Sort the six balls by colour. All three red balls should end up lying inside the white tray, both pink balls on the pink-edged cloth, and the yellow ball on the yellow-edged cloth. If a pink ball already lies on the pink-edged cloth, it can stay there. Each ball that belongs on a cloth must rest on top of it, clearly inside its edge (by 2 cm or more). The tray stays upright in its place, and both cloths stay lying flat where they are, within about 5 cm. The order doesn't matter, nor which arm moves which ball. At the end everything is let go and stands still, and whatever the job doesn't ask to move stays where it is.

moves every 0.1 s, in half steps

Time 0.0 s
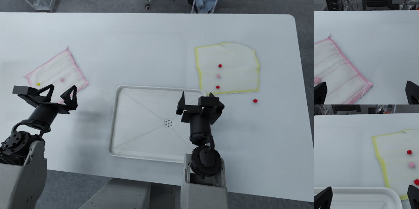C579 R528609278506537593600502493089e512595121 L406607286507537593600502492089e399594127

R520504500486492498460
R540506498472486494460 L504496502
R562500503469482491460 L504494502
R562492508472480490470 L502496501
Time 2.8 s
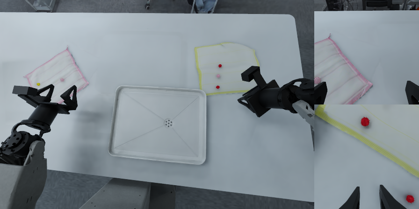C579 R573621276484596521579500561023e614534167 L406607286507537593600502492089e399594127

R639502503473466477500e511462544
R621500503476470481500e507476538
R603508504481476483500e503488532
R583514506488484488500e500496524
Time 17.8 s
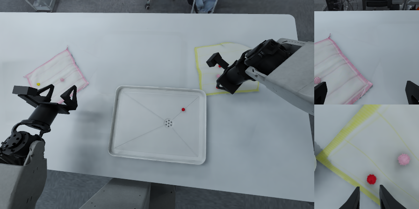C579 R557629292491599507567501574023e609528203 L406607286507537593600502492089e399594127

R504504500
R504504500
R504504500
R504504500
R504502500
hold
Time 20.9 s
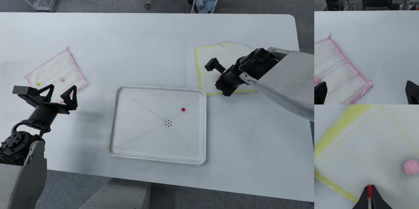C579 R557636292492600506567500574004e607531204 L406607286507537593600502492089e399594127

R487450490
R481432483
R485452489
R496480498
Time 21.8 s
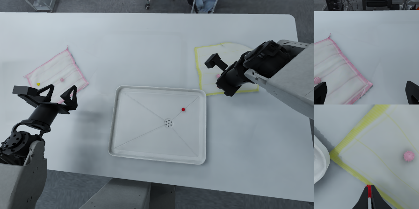C579 R553625289492599509567499574004e610527200 L406607286507537593600502492089e399594127

R444482449505500509497
R446490443503500508497
R446494443503498508497
R445494447506498507497
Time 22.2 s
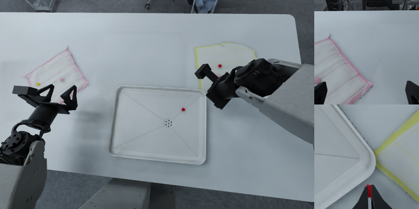C579 R542623279487598512567500574004e612527195 L406607286507537593600502492089e399594127

R445496447506500507497
R442500444505500509497
R442502444505500509497
R442502444503498508497
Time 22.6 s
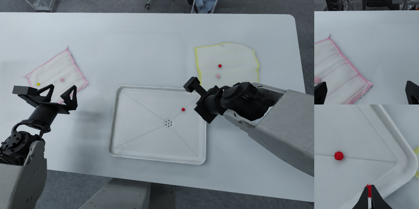C579 R531623269483597516568500574004e613528190 L406607286507537593600502492089e399594127

R445506447503498508497
R450508456505500509497
R464508467504500506497
R475516473
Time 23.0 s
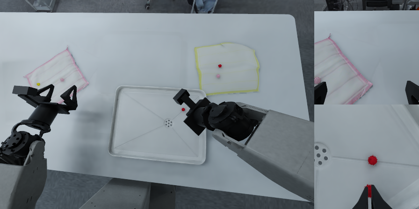C579 R524624261479596519567500574004e612530188 L406607286507537593600502492089e399594127

R478520479
R478520481
R478518481
R482512487500500504497
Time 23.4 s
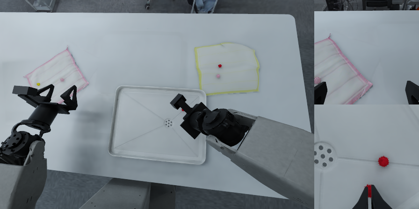C579 R521628259479596520568500574004e612532188 L406607286507537593600502492089e399594127

R488510492
R494514495
R495514498
R496516500
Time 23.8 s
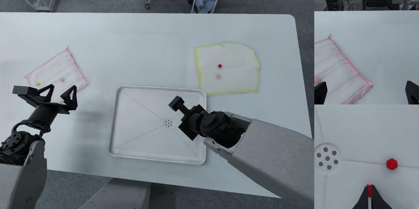C579 R520630257478596519568501574004e611533188 L406607286507537593600502492089e399594127

R497514501
R497508501
hold
hold
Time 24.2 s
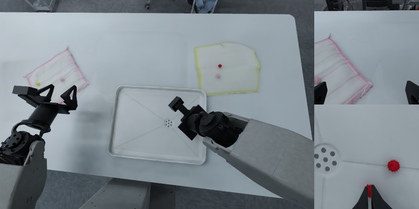C579 R520631257478596519568501573004e611534189 L406607286507537593600502492089e399594127

hold
R498500499500498500531
R500500500500498500531
R500500500500500500523
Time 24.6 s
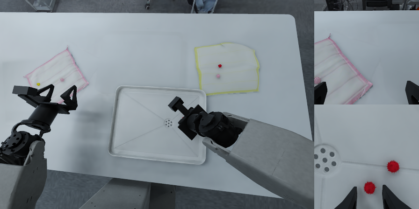C579 R520631258478595520567501574032e611534189 L406607286507537593600502492089e399594127

R500500500500500500505
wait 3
R500484500
R501470503
R510450513
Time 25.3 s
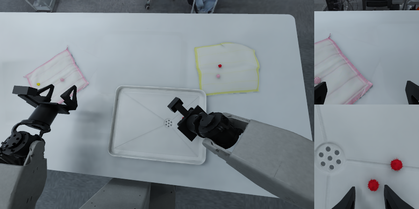C579 R519629257477596518567502574034e611533188 L406607286507537593600502492089e399594127

R520432529
R517452525
R509480510
hold
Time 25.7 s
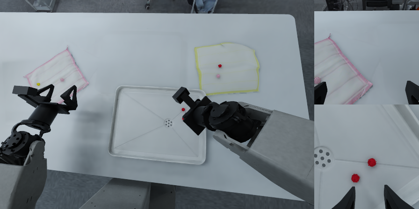C579 R523621262478595521568499574034e613529188 L406607286507537593600502492089e399594127

R497502492
R497500497
R497500497
R497500497
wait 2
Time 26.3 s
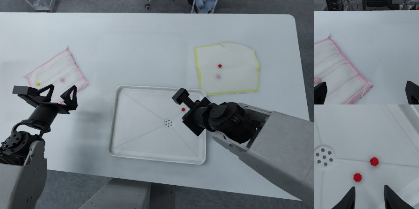C579 R522621262478595520568500574034e613529188 L406607286507537593600502492089e399594127

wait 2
R516500523498500499490
R532500545497500497490
R550500566499502493494
R554494576501502492500
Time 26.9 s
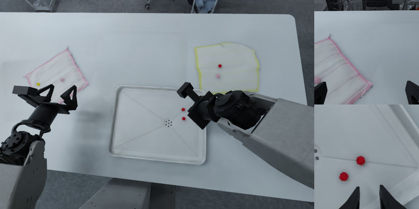C579 R527622267479597516567503574023e612529190 L406607286507537593600502492089e399594127

R550494570501500494500
R546496569499500493500
R548494569499502493500
R546496569
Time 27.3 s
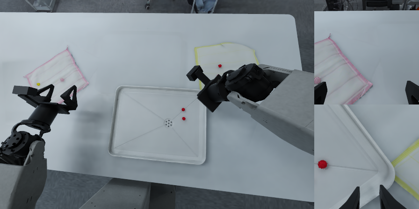C579 R535621278482597514567502574023e611528195 L406607286507537593600502492089e399594127

R547496567498500495500
R550498566498500495500
R549494572501500494500
R547492571501500494500
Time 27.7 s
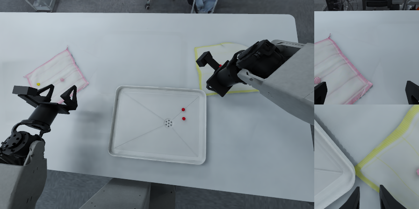C579 R545622291485598510567502574023e609528202 L406607286507537593600502492089e399594127

R546494569499502493500
R546494569498502495500
R544494568498500495500
R548496569501500494500
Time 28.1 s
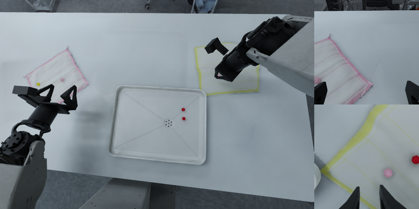C579 R553622301488599507568503574023e607527208 L406607286507537593600502492089e399594127

R543498570501500494500
R538500563
R527500547500500496500
R519506535e486516518
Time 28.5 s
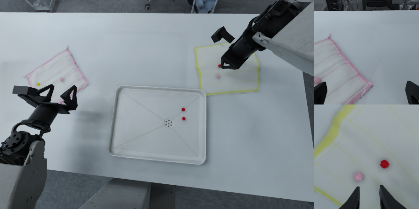C579 R560622312491599506568501574023e603527216 L406607286507537593600502492089e399594127

R516514529e486522511
R515522520
R513530506
R512518508
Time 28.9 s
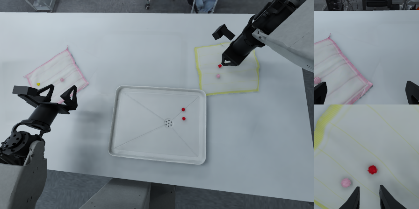C579 R562625316492599506568501574023e600530218 L406607286507537593600502492089e399594127

R507510510
R504510506
R502516505
R503518503
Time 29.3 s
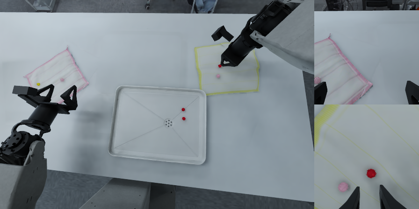C579 R562628316491599506568502574023e600531219 L406607286507537593600502492089e399594127

R503514503
R505506504e497514497
R505502504e498510495
R506504501
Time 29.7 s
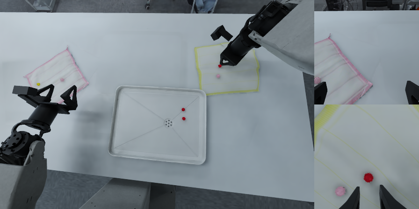C579 R562628318491599508567500574023e599533219 L406607286507537593600502492089e399594127

R506506496
R504500500
R505500502
R504500502
hold
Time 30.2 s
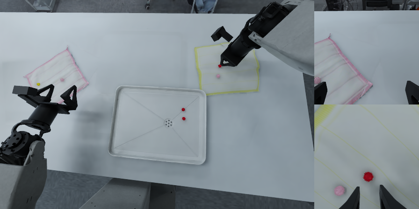C579 R563629317492599507567500574023e599533219 L406607286507537593600502492089e399594127

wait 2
R501512498
R499522497
R497526497
R495524496
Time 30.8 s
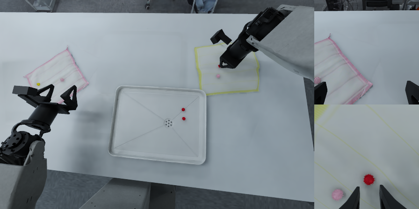C579 R563632317492599507568500574023e598534219 L406607286507537593600502492089e399594127

R495518498
R498516499
R497516501
R497512501
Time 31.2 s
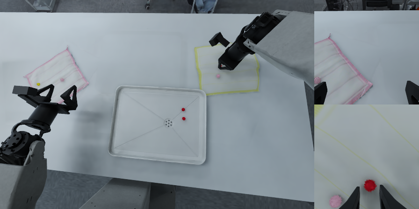C579 R563635317492599507568500574023e597535219 L406607286507537593600502492089e399594127

R497510501
R497510501
R497508501
R497504501
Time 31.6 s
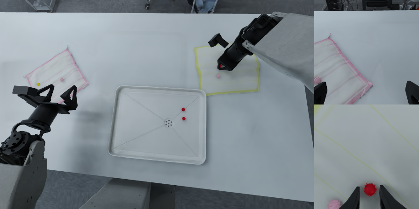C579 R562636317492599507568500574023e597536220 L406607286507537593600502492089e399594127

hold
hold
hold
R498500499500498500477
R498502499500500500477
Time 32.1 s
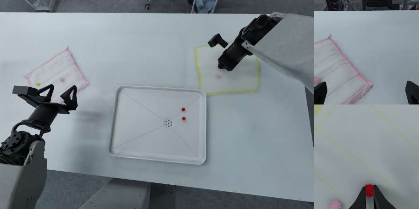C579 R562636317492599507567501574009e597536220 L406607286507537593600502492089e399594127

R500500500500500500492
hold
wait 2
R498486499
R497470497
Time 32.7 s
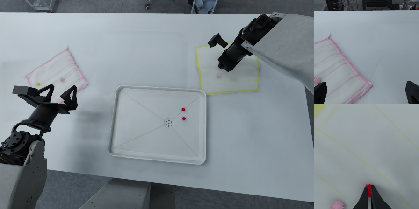C579 R562636317492599507567501574003e597536220 L406607286507537593600502492089e399594127

R488450488
R481432483
R489450491
R497476501
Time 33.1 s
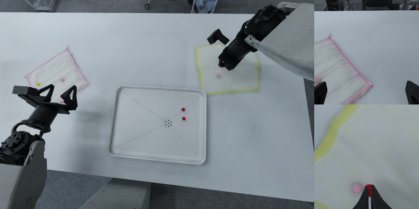C579 R559627314492599507567501574003e600532217 L406607286507537593600502492089e399594127

R505496502
hold
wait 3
R479490482502500501498
R462480463503500503498
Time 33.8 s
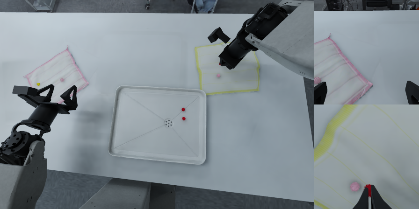C579 R557625313492599508567500574003e601532216 L406607286507537593600502492089e399594127

R442480448503498508498
R451486448
R452494446503500503498
R447488448504500506498
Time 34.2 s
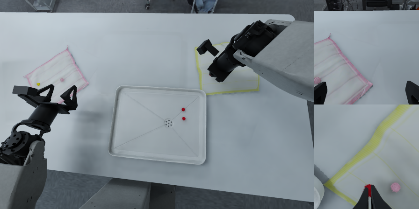C579 R546624301488599509567501574003e604530211 L406607286507537593600502492089e399594127

R445480460506500505498
R450490456505498504498
R446492454504498506498
R446492454506500507498
